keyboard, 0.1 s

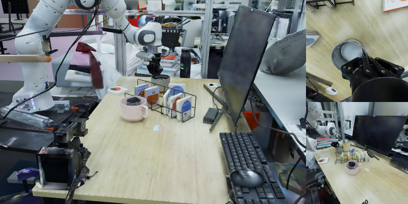R 8 512 1598, 0 100 -1, -66 0 75, 5. Camera 569, 0 38 92, 100 0 0

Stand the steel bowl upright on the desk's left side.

> f1 x1
